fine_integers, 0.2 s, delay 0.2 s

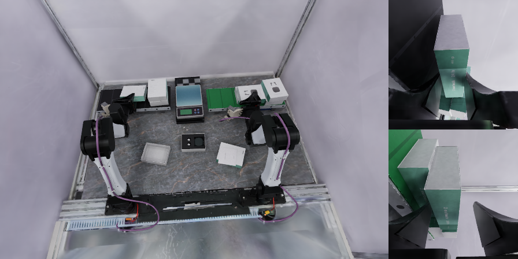R 471 -324 134, 100 3 -1, 1 0 100, 74. L 539 307 111, 98 3 -20, 20 -1 98, 36. Camera -175 2 968, 50 -2 -87, -6 -100 -2
47108,-32357,13379,12026,12411,12261,7388,53921,30725,11060,13493,13719,11340,3602

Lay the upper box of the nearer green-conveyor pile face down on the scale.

47006,-32343,12665,12210,12627,12169,7498,53923,30725,11175,13478,13702,11353,0
